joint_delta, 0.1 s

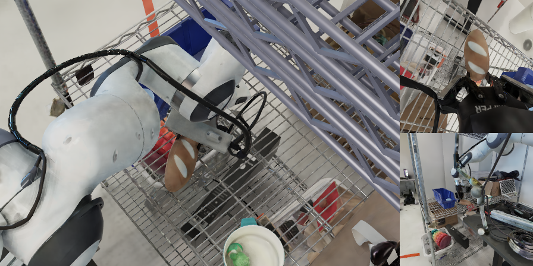R joints 5 65 10 -66 -4 114 -20, 665 165 25, -28 6 -96, -52 83 20, 48. Camera 357 -274 1140, 28 35 -89, 79 -61 0

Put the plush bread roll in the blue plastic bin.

R500496500500504494501460
